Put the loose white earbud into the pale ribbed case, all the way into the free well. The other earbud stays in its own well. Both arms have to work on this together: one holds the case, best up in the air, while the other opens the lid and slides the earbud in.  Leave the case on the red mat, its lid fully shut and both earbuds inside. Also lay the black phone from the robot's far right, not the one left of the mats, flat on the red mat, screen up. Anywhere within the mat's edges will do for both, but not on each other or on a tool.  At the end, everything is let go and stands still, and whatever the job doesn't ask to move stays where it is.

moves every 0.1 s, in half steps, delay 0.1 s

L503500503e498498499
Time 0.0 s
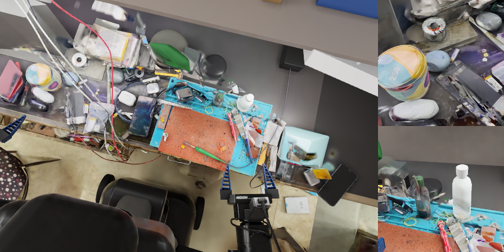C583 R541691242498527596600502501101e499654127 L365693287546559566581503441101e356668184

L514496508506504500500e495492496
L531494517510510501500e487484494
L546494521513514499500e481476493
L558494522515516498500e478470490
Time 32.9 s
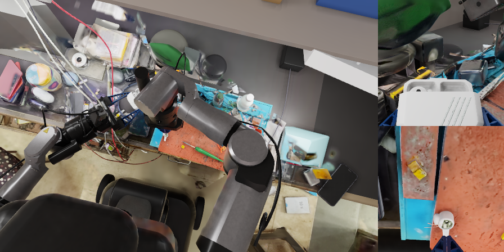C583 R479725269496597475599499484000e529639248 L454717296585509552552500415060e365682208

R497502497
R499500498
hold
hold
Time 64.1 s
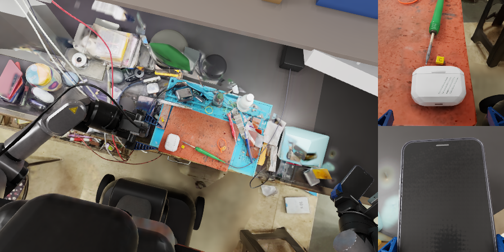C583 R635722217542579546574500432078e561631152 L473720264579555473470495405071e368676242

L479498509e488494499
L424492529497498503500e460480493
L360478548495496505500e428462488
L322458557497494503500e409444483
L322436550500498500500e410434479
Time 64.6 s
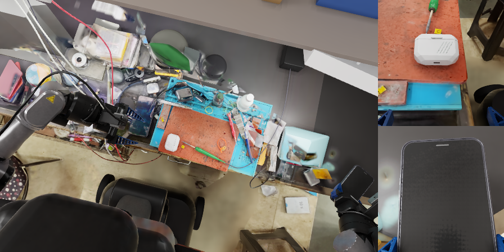C583 R635722217542579546574500432078e562631152 L454716270578556472471492405071e360672240

L354430534505500497500e428438484
L409446522e456458488
L460478508e483482495
L493496502
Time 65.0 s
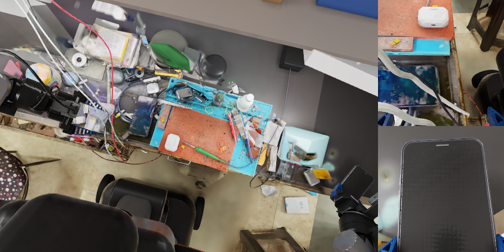C583 R635722217542579546574500432078e562631152 L429705276578556473471494404071e347661237

hold
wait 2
R498496508498498501490e505494505
R490480530494496507490e516476519
R478460558486496513490e528454541
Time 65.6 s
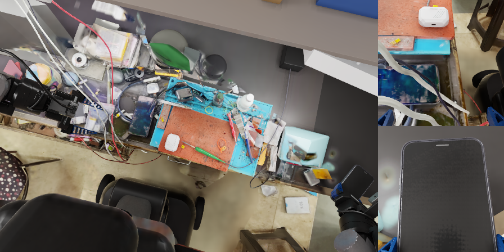C583 R635721218540580545574500433078e563629153 L428705276579556473471494404071e347661237

R468438576477496514490e535436560
R466422578472496511490e534422574
R465414567468500504490e528416580
R467412551464504496490e517418581
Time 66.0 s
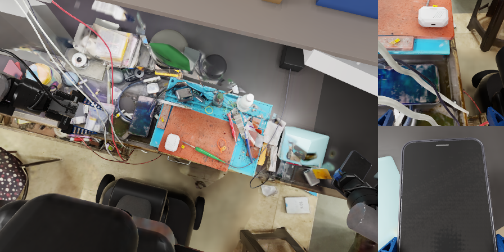C583 R628709231532590530574496433078e568617165 L429705276579556473471494404071e347661237

R473416538467504491490e508426577
R482430526474506489490e500442560
R491458510482504491490e498464539
R496484499491502495490e498488514
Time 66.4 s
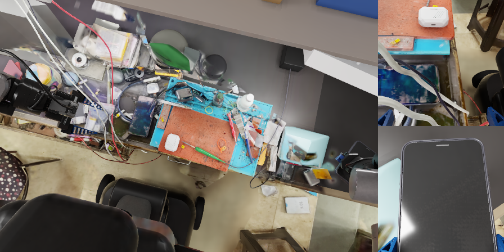C583 R623693239538592510570478432078e570604178 L429705276579556473471494404071e347661237

R499500496
R500504494
R499502496
R499502496
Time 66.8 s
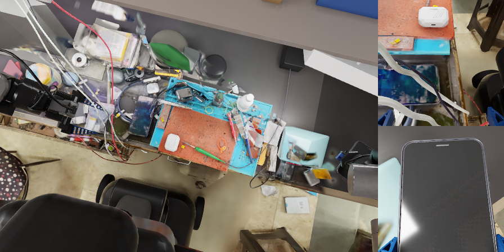C583 R623692239539592509570477432078e570602180 L429705276579556473471494404071e347661237

R499502496
R501502496
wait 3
R498502499e501502498
R491504502501502502490e501504496
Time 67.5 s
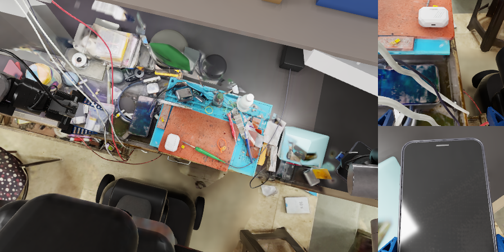C583 R623693238539592508569476432078e570603180 L429705276579556473471494404071e347661237

R479504507505506505490e502506494
R466506509506512508490e502508494
R455508512507514510490e502512494
R445510518509514513490e502516494
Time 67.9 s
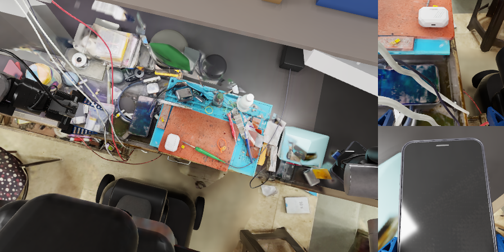C583 R617694239535593508565483426078e570604179 L429705276579556473471494404071e347661237

R435512524508516515490e503520497
R425512529510518517490e504522499
R415510537510518517490e504526501
R406508540510518517490e505528505
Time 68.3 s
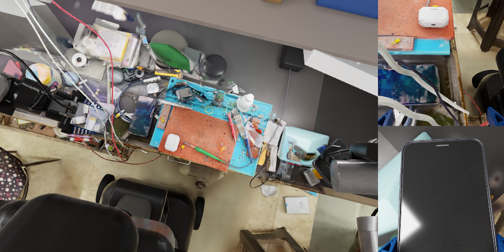C583 R605697243527596510556493418078e571608178 L429705276579556473471494404071e347661237

R396506544508516517490e505530512
R391500549508514517490e505530518
R387494550508512517490e505530526
R382488550506510516490e504528532
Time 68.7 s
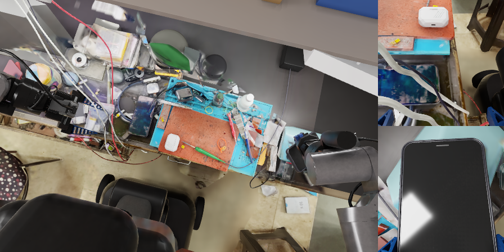C583 R584698251516598511544503410078e572614181 L429705276579556473471494404071e347661237

R381484546505508514490e503526540
R384476545504504509490e502522546
R389472540503502505490e498516551
R395468535504502501490e497510555
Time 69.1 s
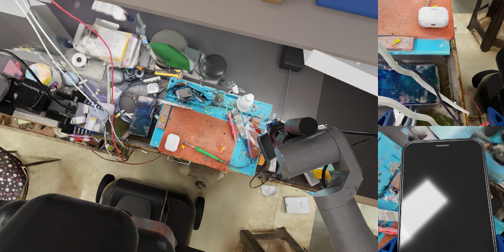C583 R559694259508599512536509407078e572619190 L429705276579556473471494404071e347661237

R403464529505500497490e495504557
R413460523505498495490e492498558
R424460518507498491490e490492557
R436460515507498490490e486486556
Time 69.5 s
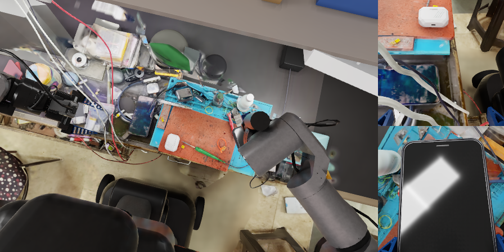C583 R543688263511598514534510406078e571619200 L429705276579556473471494404071e347661237

R447460512508498488490e485480554
R456462509508498486490e484478550
R465464507508498486490e484478543
R474468505508498486490e485478537
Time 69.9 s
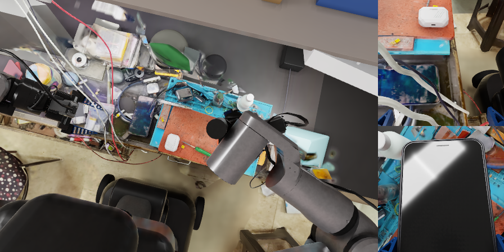C583 R532681265520596519534512407078e568616210 L429705276579556473471494404071e347661237

R482472505510500488490e486478529
R487476503507500490490e489480524
R491482502507498491490e491486518
R493490502504498495490e495492511
